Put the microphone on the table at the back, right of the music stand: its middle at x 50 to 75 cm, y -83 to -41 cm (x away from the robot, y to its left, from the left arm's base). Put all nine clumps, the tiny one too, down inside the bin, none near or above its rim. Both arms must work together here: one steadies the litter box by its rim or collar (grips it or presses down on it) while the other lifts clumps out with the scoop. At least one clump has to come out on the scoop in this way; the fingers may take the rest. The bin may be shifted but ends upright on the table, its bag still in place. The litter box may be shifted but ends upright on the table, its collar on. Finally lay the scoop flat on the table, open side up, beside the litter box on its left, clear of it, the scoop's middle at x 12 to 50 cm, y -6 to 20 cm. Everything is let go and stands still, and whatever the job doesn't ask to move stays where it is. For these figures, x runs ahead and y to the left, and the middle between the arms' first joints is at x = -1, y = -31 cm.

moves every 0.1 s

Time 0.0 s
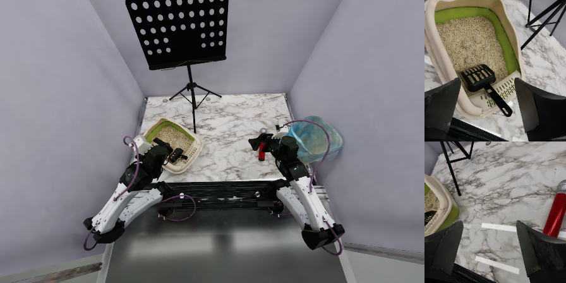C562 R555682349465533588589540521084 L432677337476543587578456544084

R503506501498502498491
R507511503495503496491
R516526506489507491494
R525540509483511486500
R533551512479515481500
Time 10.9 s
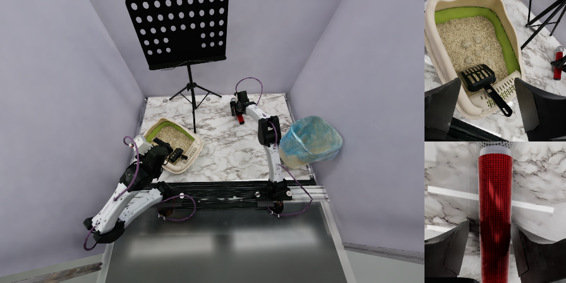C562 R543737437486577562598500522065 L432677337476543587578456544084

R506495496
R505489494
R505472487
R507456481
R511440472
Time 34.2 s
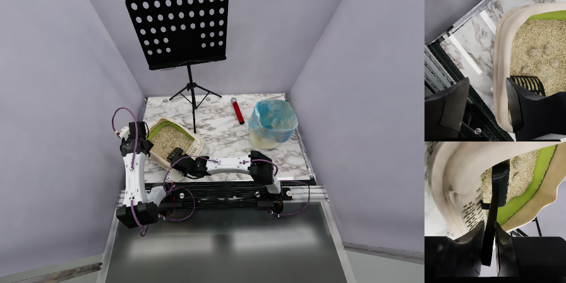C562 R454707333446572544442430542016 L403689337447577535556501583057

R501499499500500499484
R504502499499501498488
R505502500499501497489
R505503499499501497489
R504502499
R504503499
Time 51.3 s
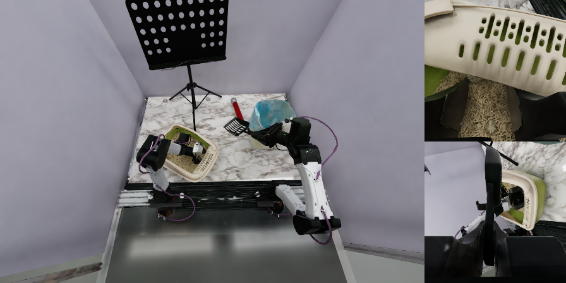C562 R546661345440546566530589466012 L489734344595525481481499402056

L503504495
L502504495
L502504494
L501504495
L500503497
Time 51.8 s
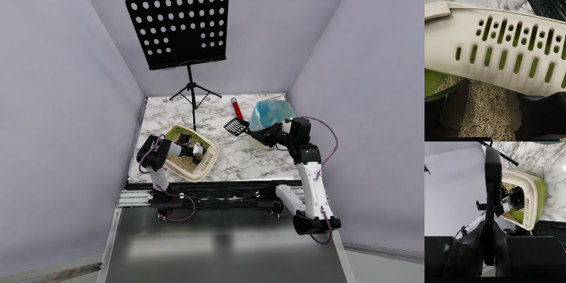C562 R546661345440546566530589466012 L490734343595524481481500402056

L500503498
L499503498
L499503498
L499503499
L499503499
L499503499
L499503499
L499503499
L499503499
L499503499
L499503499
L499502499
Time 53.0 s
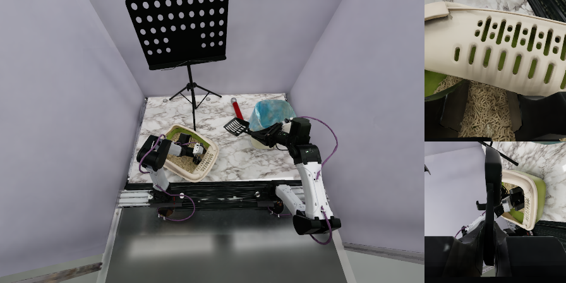C562 R546661345440546566530589466012 L490734343595524481480500402056

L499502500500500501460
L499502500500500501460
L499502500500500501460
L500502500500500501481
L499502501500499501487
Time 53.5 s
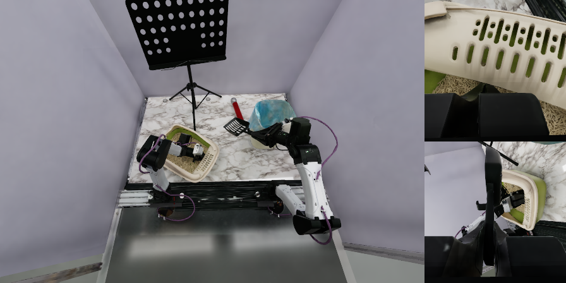C562 R546661345440546566530589466012 L490734342595524480479499402000

L499502502
L499502502
L499502502
L499502501
L499502501
L499502501
L499502501
L496500503500498506500
L493498504501498510500
L485493510503495522500
L478488515505493532500
L467482519505488539500
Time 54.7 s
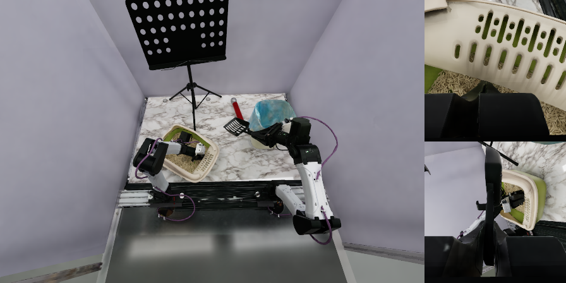C562 R546661345440546566530589466012 L488734343591539483483497402000

L460477519504485541500
L452472516501478540500
L446470513498471538500
L442472510495465535500
L442472510494461533500
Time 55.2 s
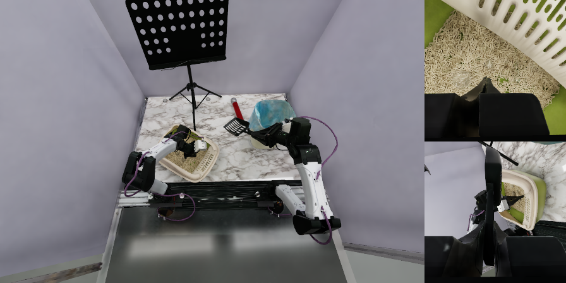C562 R546661345440546566530589466012 L468728346557582502511494401000

L443476508493457529500
L444478506493455526500
L444482503493452521500
L445484503493450519500
L451487504495452515500
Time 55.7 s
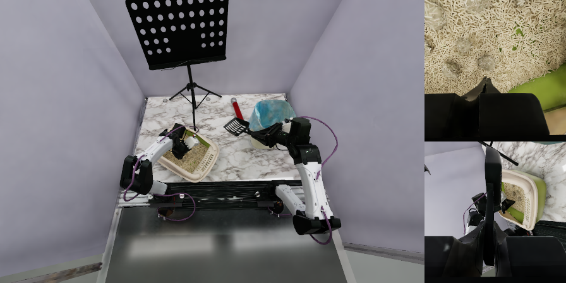C562 R546661345440546566530589466012 L447727342520598507559493420000

L457489505496455513500
L473499509500467508500
L486507512502478504500
L497512514505487500500
L501515513505492498500
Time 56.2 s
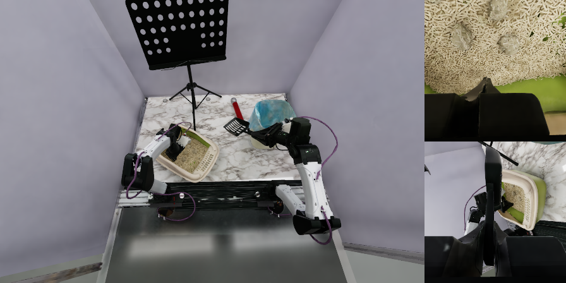C562 R546661345440546566530589466012 L438729341505600504580498440000

L503512514506494497500
L504508517507495496500
L504502519508495496500
L504499518508495496500
L504498517507495496500
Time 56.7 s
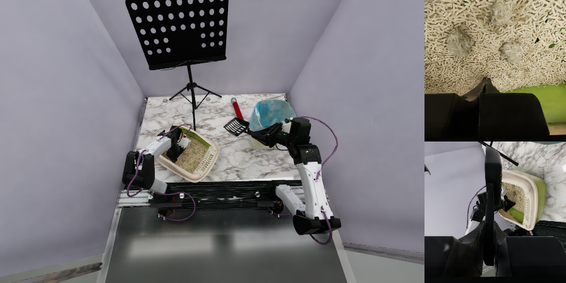C562 R546661345440546566530589466012 L438733340504600504581499442000

L504498515507496496500
L504497515506496496500
L504497514506496496500
L503497513506496496500
L503497511505497497500
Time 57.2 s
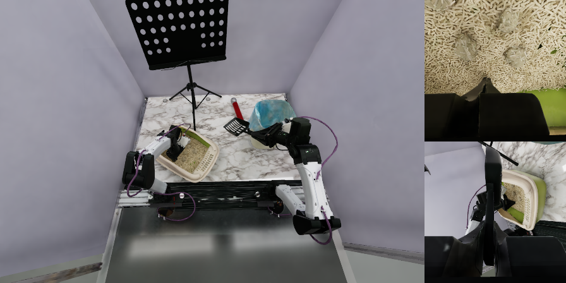C562 R546661345440546566530589466012 L437733342505600507583500444000

L503497508504499497500
L504496505502500498500
L504497502
L503497501
L502497501
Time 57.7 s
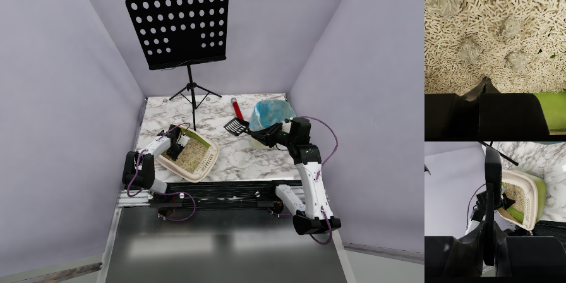C562 R546661345440546566530589466012 L438733344506599509584500445000

L502497502
L501497502
L501497502
L501497502
L500497501
hold
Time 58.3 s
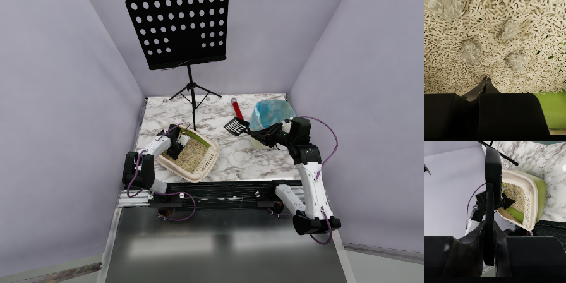C562 R546661345440546566530589466012 L438732345507599510584500445000

hold
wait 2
L500494499500500500540
L500488499500500500540
L500473501500502499540
L500462501501503498519
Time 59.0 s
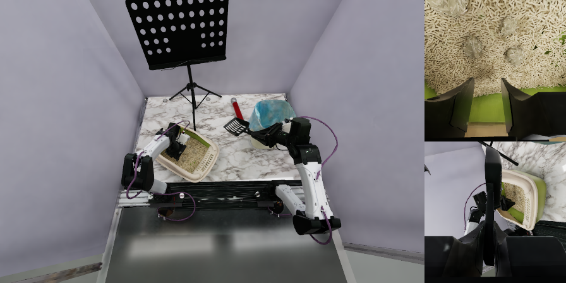C562 R546661345440546566530589466012 L439727345507599511583500445045

L501458504503512493515
L501460505504521489508
L500465508505531485500
L502469512506539482500
L506471514508545479500
